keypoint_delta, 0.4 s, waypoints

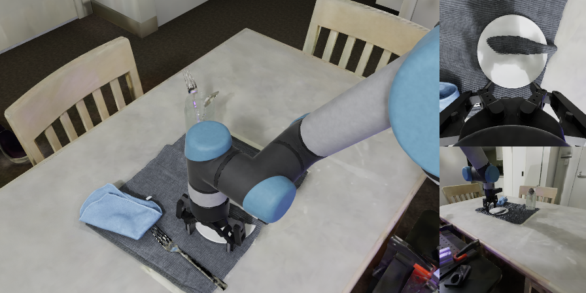R -19 788 515, 0 100 0, 88 0 -47, 85. Camera 803, 0 71 71, 100 0 0

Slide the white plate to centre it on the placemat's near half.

R510500519496499502504499498
